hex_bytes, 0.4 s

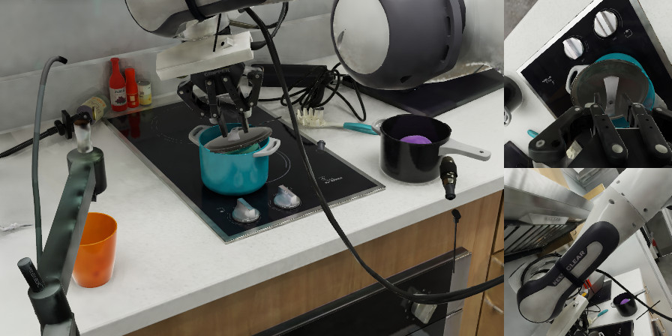R -28 494 1030, 25 97 7, -97 25 7, 31. Camera 599, 0 48 88, 100 0 0

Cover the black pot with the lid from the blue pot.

805800805800800800A99
